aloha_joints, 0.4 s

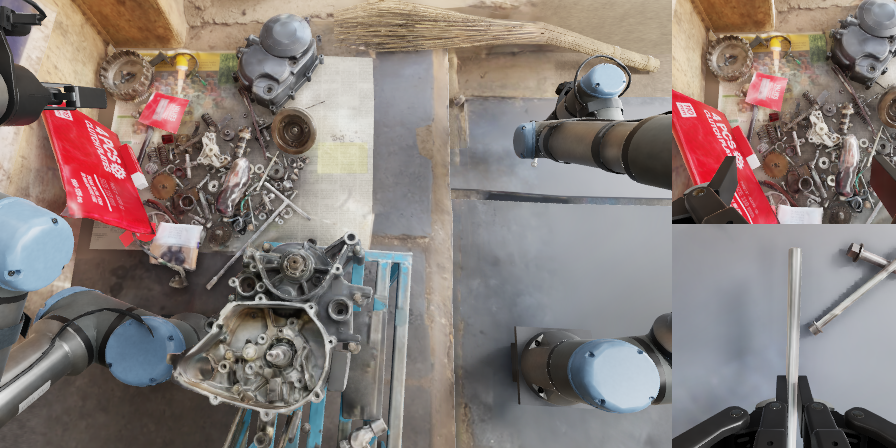R joints -83 -130 -111 -29 90 26, 571 -459 -111, 0 0 -100, -34 -94 0, 8. L joints 73 -127 112 -102 -80 -16, 367 469 427, 48 2 -88, 1 -100 -1, 87. Camera 44 44 989, 25 4 -97, 5 -100 -3
[1.266, -2.217, 1.955, -1.783, -1.404, -0.284, 1.00, -1.441, -2.272, -1.943, -0.500, 1.570, 0.458, 0.09]

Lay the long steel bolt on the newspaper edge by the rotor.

[1.266, -2.217, 1.955, -1.783, -1.404, -0.284, 1.00, -1.196, -2.142, -1.756, -0.823, 1.589, 0.359, 0.00]
